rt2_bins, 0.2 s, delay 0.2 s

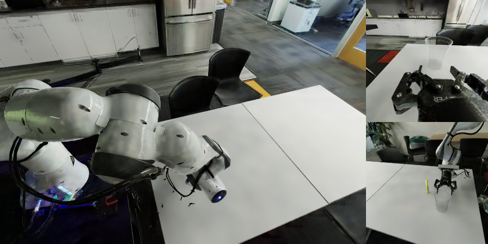R 512 65 50, -3 93 -37, 100 2 -1, 88. Camera 295 -441 849, 25 64 -72, 94 -35 1

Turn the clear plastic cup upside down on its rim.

0 128 128 128 128 128 129 0
